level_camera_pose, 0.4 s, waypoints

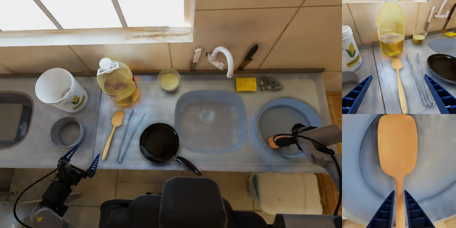R 531 998 179, 24 95 18, -24 -12 96, 18. L -431 888 103, 38 26 89, 92 0 -39, 101. Camera 1054, -7 95 29, 100 7 0
R633750295524595518476488596018 L392722276538526589592500461101

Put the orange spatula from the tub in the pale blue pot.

R633750295524595518475488596032
